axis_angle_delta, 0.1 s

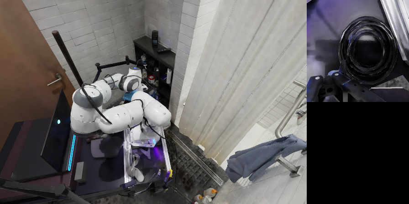R 90 -231 55, 9 22 -97, 92 -39 0, 87. Camera 53 470 986, -9 -62 -78, -99 15 0

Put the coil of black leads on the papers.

position: 0.0 -0.2 0.1; rotation: -0.47 0.29 0.83 1.7; gripper: 8.8
